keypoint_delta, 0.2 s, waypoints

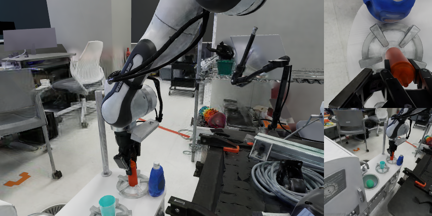R -113 485 676, 11 99 -5, -39 0 -92, 33. Camera 563, 0 34 94, 100 0 0

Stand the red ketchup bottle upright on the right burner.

R500500501509501519493500483
